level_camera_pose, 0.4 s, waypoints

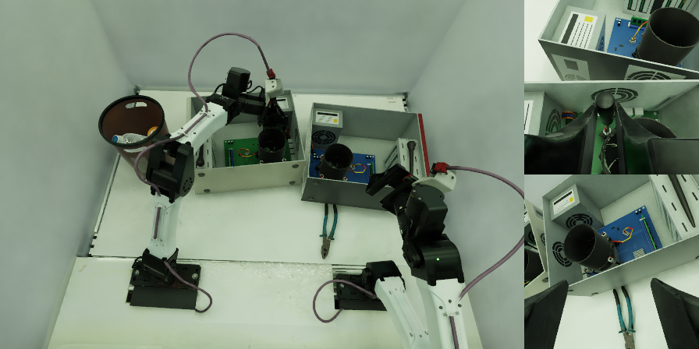R 326 708 360, 16 38 91, 84 43 -33, 88. L 73 784 635, 95 29 4, 7 -8 -99, 17. Camera 990, 0 88 48, 100 0 0
R582677340516538591584543467088 L518696409595529504507492401017

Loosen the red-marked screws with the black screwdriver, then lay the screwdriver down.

L518697409596529504506494400000
